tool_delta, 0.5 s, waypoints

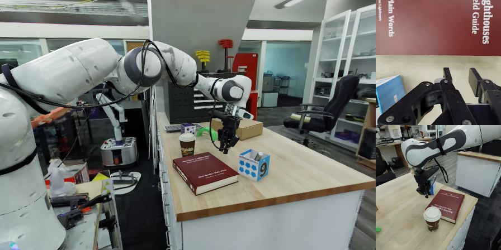R 161 363 800, -26 96 -13, -43 0 90, 29. Camera 439, -1 28 96, 100 2 0

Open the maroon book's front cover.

R502500501500500500501
